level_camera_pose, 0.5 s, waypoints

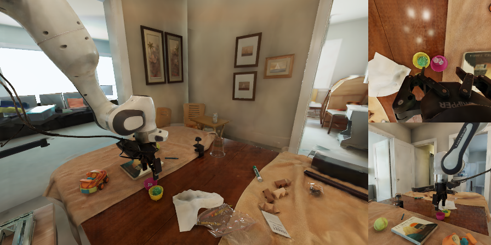R -154 405 544, 1 100 0, -68 1 73, 88. Camera 476, 0 29 96, 100 1 0
R462601386501600500432501573088

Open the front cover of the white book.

R461600386500600500431500572088
